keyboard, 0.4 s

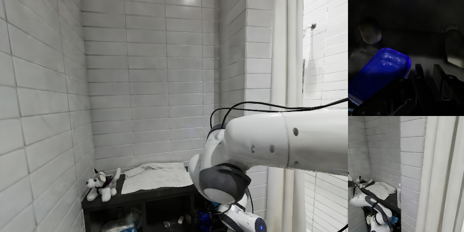R 224 673 768, -29 51 81, 94 0 34, 21. Camera 721, 0 10 100, 100 3 0

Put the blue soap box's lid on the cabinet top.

> a7 r2 s2 e11 z39
